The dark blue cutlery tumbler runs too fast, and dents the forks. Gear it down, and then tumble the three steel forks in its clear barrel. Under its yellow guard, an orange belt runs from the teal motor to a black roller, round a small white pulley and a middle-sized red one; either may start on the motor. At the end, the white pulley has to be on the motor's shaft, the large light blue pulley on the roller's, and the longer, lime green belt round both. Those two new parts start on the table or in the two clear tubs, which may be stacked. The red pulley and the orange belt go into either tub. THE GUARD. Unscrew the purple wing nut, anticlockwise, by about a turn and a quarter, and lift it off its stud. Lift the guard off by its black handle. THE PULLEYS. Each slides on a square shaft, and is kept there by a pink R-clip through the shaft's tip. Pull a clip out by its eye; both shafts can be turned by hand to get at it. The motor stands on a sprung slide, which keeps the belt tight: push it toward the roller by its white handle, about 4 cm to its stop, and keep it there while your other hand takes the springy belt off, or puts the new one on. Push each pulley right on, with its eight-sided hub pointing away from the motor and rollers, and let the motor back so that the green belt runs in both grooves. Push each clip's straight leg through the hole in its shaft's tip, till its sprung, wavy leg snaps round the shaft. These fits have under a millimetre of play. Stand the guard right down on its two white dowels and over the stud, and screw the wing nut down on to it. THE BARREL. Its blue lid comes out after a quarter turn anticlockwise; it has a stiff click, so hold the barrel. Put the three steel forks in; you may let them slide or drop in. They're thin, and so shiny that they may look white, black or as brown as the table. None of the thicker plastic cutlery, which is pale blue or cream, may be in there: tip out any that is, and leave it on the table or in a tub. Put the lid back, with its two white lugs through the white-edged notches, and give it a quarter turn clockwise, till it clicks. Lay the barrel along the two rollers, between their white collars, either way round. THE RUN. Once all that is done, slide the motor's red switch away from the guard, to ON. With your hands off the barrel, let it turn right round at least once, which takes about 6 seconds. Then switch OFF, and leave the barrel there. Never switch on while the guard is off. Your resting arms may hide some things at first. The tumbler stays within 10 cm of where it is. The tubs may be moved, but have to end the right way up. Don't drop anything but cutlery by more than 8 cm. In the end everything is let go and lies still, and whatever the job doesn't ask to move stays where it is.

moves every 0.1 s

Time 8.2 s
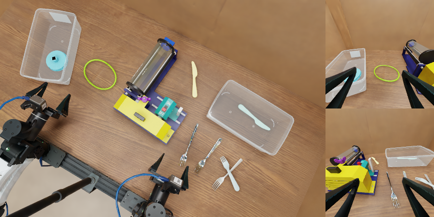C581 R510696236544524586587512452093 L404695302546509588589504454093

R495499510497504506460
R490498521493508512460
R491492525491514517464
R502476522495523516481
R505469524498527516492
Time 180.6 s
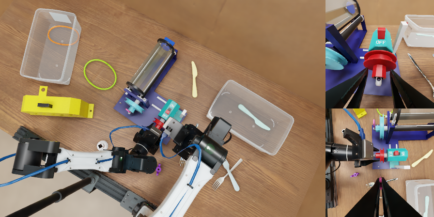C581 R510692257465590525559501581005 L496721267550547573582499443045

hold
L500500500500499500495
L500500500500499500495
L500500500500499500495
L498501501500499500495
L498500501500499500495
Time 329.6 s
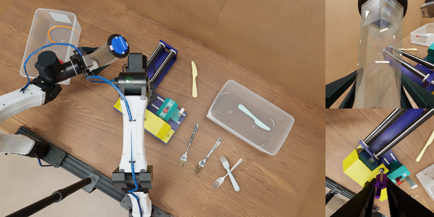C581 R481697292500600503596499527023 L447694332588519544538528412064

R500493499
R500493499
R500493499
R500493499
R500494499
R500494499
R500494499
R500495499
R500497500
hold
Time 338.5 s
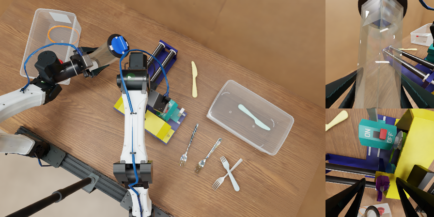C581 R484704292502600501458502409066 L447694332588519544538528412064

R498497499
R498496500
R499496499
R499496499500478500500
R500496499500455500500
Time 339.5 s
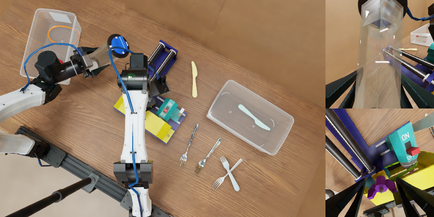C581 R482705293499600499550499414066 L447694332588519544538528412064

R500493499501420499500
R500493499501420499500
R500493499501420499500
R500493499501420499500
R500493499501419499500
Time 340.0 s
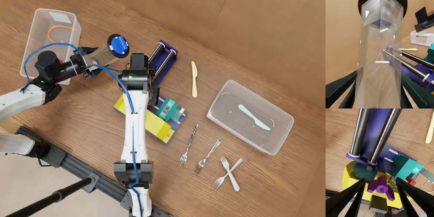C581 R481705293499600498600501493066 L447694332588519544538528412064

R500493499501419499500
R500493499502419499500
R501493500502420499500
R501493498501420498500
R501493499502442498500
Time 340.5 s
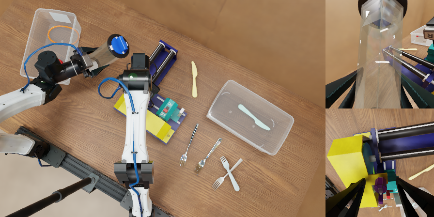C581 R481705292500600497562502578066 L447694332588519544538528412064

R501493500502464499500
R501493499502482499495
R501493499502492499495
R501493499502496499492
R501493499502498499492
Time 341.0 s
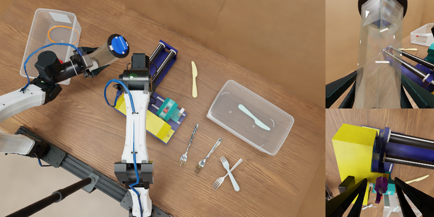C581 R481705292501600498543502590058 L447694332588519544538528412064

R500493500502499500492
R500494500501500500492
R500497500501501500492
R500499501500501500492
R500499500500501500492
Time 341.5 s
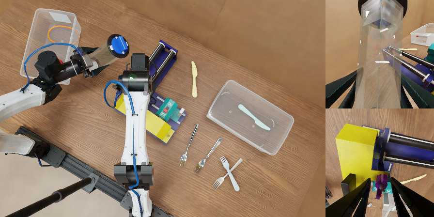C581 R481703291501600499542501591042 L447694332588519544538528412064

R500499501500501500492
R500499501500501500492
R500499502501501500492
R500499502501501500492
R500499501500501500492
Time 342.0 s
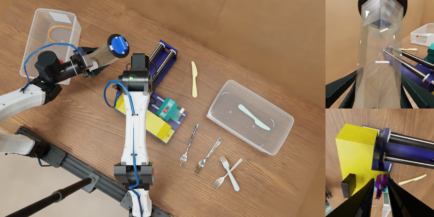C581 R481703291501600499542501591027 L447694332588519544538528412064

R500499501500501500492
R500499502501500500492
R499501501500500500492
R499501501500500500495
R499501500500500500495
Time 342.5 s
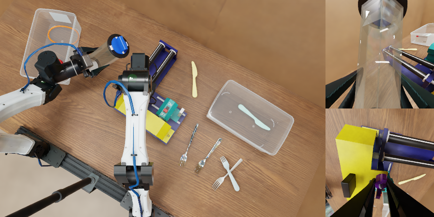C581 R481703292501600499543500590023 L447694332588519544538528412064

R500501501500522500506
R500501500500545501500
R499501500501563501500
R499501500500572501500
R499501499500576501500
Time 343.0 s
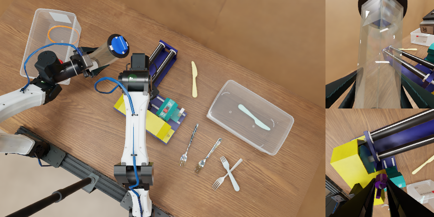C581 R482703292500600499586500551023 L447694332588519544538528412064

R500501500501578501500
R500501500501579501500
R500501499501580501500
R501501500501580501500
R501501499500580500500
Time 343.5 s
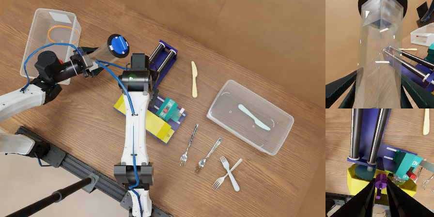C581 R482703293498600499591501458023 L447694332588519544538528412064

R501500500500580500500
R501500500500581500500
R501500502501581500500
R501500502501581499500
R501500502501580499500
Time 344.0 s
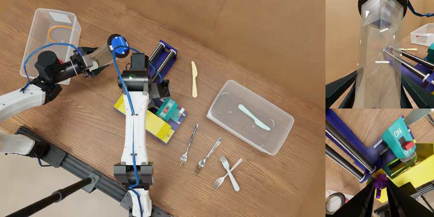C581 R483703292498600501516501401023 L447694332588519544538528412064

R501499502500580499500
R502499502500557499500
R502499502501535499500
R501499502501517498500
R501499501501508498500
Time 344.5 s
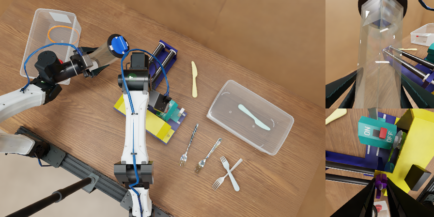C581 R483704292498600501460500408023 L447694332588519544538528412064

R501499501501504498500
R501499501
hold
hold
hold
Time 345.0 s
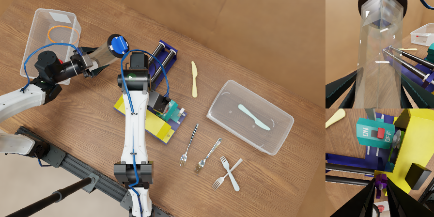C581 R483704292499600501457500410023 L447694332588519544538528412064

hold
R501499500500499499540
R501499500500500500540
R500499500500500501524
R499499500500500501505
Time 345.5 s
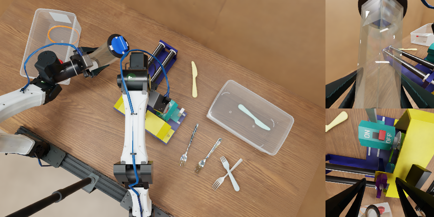C581 R484703292501600501457502410065 L447694332588519544538528412064

hold
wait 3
R499502500
R498503500
R498503500499477501500
R498503500499455500500
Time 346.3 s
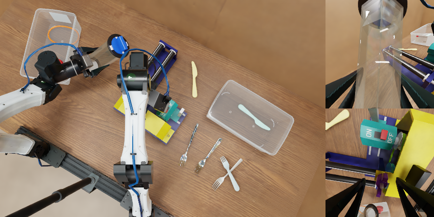C581 R484703292501600502465502406066 L447694332588519544538528412064

R499503500499436500500
R499503498498427499500
R499503498498422499500
R499503497498420499500
R499504497498419499500
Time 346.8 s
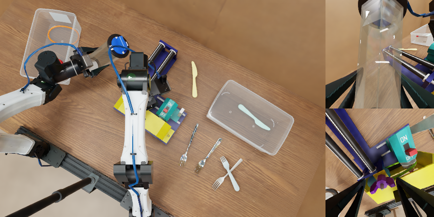C581 R483703294500600501549501413066 L447694332588519544538528412064

R499504496498418499500
R498504496498418499500
R498504496498418499500
R498503496498418499500
R499504496498418498500
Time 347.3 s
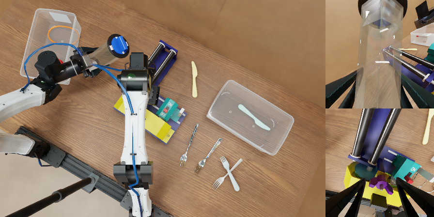C581 R482703294500600500600500493066 L447694332588519544538528412064

R499504496498418498500
R500504495498419498500
R500504495498419498500
R501504495498418498500
R501504495498441499500
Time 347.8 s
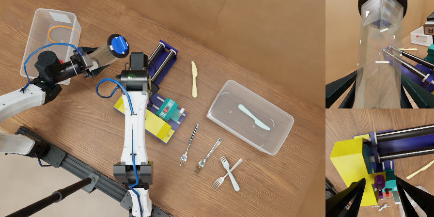C581 R481703293501600500563499578066 L447694332588519544538528412064

R501504495498463499500
R501504496498482500495
R502504496498491500495
R502504496498495500492
R501504496498497500492
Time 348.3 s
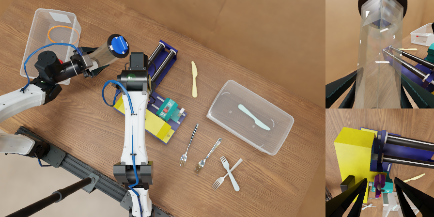C581 R481703293502600500543499590058 L447694332588519544538528412064

R501504496498499501492
R501503496499500501492
R501502498499500501492
R499500500500500501492
R498499501500500501492
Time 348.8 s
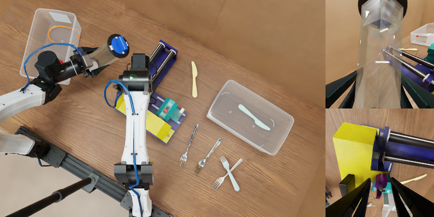C581 R482704292502600498542501591042 L447694332588519544538528412064

R498499501500500501492
R498499501501500501492
R498499501501500500492
R499499500500500500492
R499499500500500500492
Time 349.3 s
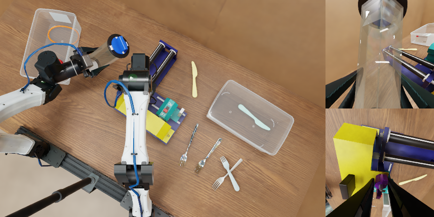C581 R482704292501600498542501591027 L447694332588519544538528412064

R499499501500500500492
R499499501501500500492
R499499501501500500492
R500499500500501500495
R500499500500501500495
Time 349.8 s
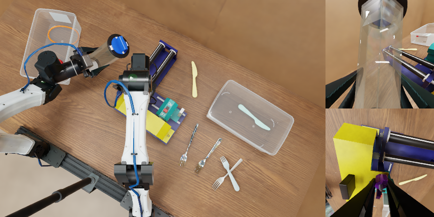C581 R482704292501600499542501591023 L447694332588519544538528412064

R500499501501524500506
R500499501501547501500
R500499500501567501500
R500499500501576501500
R501499500501581501500
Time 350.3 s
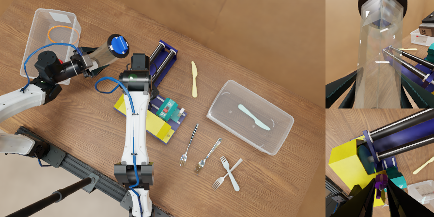C581 R482704292500600498586501550023 L447694332588519544538528412064

R501500500501584501500
R501500500501585500500
R502500500501585500500
R502499501501585500500
R502499501501585500500
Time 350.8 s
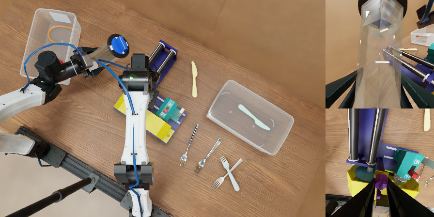C581 R482704293498600499588501453023 L447694332588519544538528412064

R502499501501562499500
R502499501501539499500
R502499501501520498500
R502499500500510498500
R502499500500506498500
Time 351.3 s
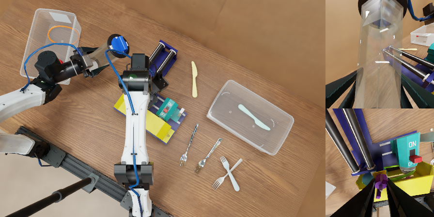C581 R482704293497600499562501422023 L447694332588519544538528412064

R502499501501504497500
R502499501501502497500
R502499500
R502499500
R502499500500506499500
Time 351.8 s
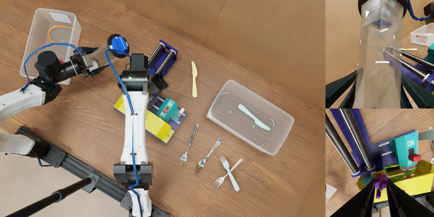C581 R482704293499600500559500419023 L447694332588519544538528412064

R502499500500512499500
R502499500500517500500
R502499500500520500500
R502499500500521500500
R502499500500522500500
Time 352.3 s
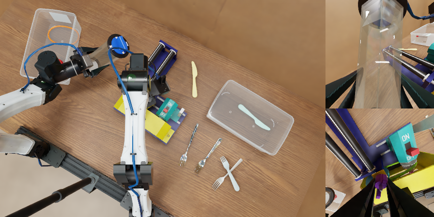C581 R483704293499600500542500409023 L447694332588519544538528412064

R502499500500523500500
R502499500500523500500
R502499500500523500500
R502499500500523500500
R502499500500523500500
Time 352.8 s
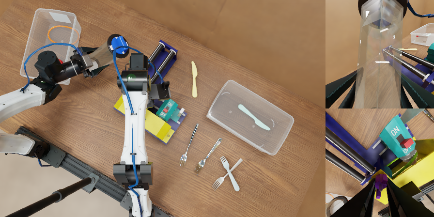C581 R483704293499600500515501401023 L447694332588519544538528412064

R502498501500523500500
R502498501500523500500
R502498502501523500500
R502498502501523500500
R502498502500523500500
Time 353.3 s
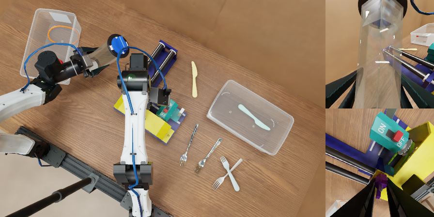C581 R483704292499600501488501401023 L447694332588519544538528412064

R502498501500523500500
R502498502501523500500
R502498502500523500500
R502498501500523500500
R502498502500517500500
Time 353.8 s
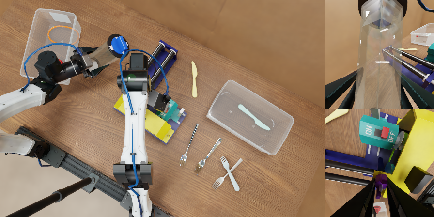C581 R483704292500600501461501408023 L447694332588519544538528412064

R502498502500511500500
R502498502500506500500
R502498502500503500500
R502498502
R502498502
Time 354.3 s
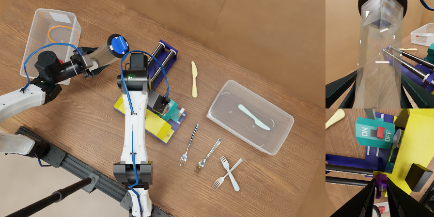C581 R483704292500600501455501411023 L447694332588519544538528412064

R502498502
R501498502
R501498502
R501498501
R500498501501500500540
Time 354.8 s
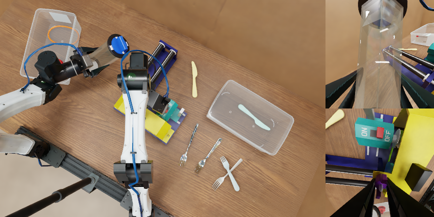C581 R483704292500600501455501411033 L447694332588519544538528412064

R500498501501499500540
R499502498499499500524
R499505496498500500505
R499505497
R500505496
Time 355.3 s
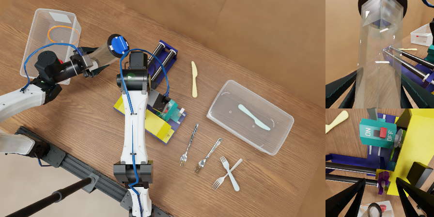C581 R483703293500600503455503411066 L447694332588519544538528412064

R500505496
R499505496
R499504497
R500503499
R500502499499477500500
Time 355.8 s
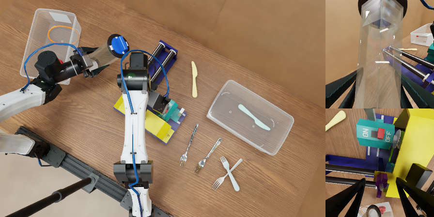C581 R483704292500600501456501410066 L447694332588519544538528412064

R500501500500455499500
R499500500499436499500
R499499501500426499500
R500498502500422499500
R500498502500420499500
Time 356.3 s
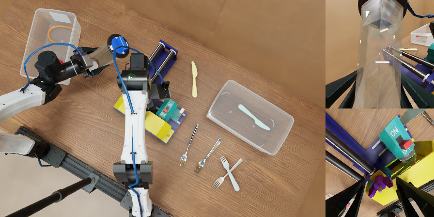C581 R483705292500600499529499404066 L447694332588519544538528412064

R500498502501419499500
R500498502501418499500
R500497502501417499500
R499498502501417499500
R499498502500417499500
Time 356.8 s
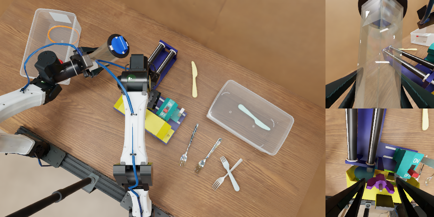C581 R482704292500600498595499470066 L447694332588519544538528412064

R499498503500417499500
R499498503500418499500
R499498503501418500500
R499498503500418500500
R500498503500418500500
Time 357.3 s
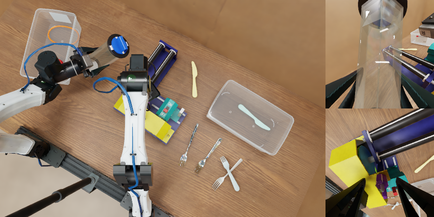C581 R481705291501600498578500563066 L447694332588519544538528412064

R500498503501440500500
R500498505501463501500
R500498504501481501495
R500498505502490501495
R500498505502494501492
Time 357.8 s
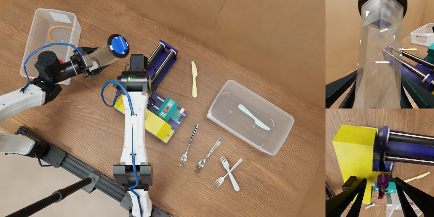C581 R481704291503600498547501588061 L447694332588519544538528412064

R500498504501496502492
R500498504501498502492
R500498505502499502492
R498501503501500501492
R497503501499500501492
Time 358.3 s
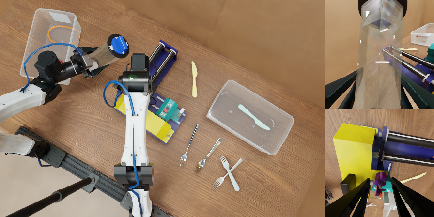C581 R482703292502600500544499590045 L447694332588519544538528412064

R498502500499501501492
R498502501500501501492
R498504501499501501492
R499504499498500500492
R499504500499500500492
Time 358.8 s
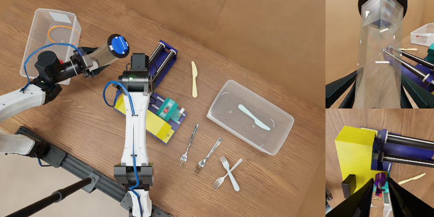C581 R481703292501600500544499590030 L447694332588519544538528412064

R500504501499500500492
R500504499499500500492
R500504500499500500492
R500503500499500499492
R500503500499500499495
